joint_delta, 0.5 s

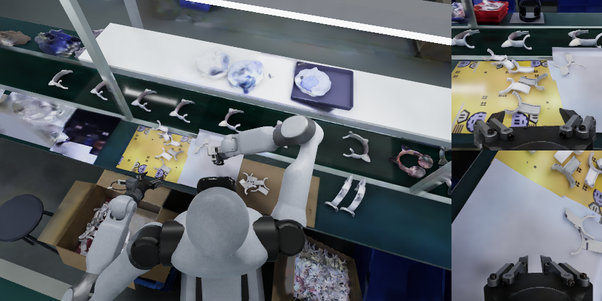R joints -131 -73 72 98 70 -25 -13, 503 16 67, 27 30 -92, 94 11 32, 21. L joints 105 -44 -56 -128 -48 35 4, 413 315 119, 78 -25 -58, -29 -96 2, 90. Camera -168 -9 1271, 52 -3 -85, -5 -100 0

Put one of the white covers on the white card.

R574491423548402521420499
